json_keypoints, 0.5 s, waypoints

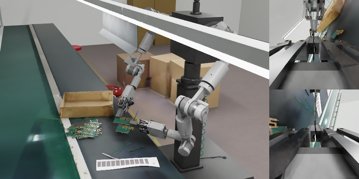R 439 35 126, 61 60 -51, 39 33 86, 2. L 386 133 111, 64 -77 1, -39 -33 -86, 2. Camera 934 1677 917, -32 -88 -34, -94 34 0
{"right": {"points": [366.0, -37.6, 187.2, 435.1, 31.0, 116.1, 443.8, 38.3, 135.1]}, "left": {"points": [309.9, 226.0, 110.7, 381.9, 129.8, 102.0, 390.7, 137.2, 121.0]}}

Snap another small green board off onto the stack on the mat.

{"right": {"points": [368.2, -37.5, 188.4, 439.4, 30.5, 119.0, 443.2, 40.7, 135.8]}, "left": {"points": [308.9, 223.6, 110.5, 380.7, 127.3, 102.8, 388.6, 133.9, 120.0]}}
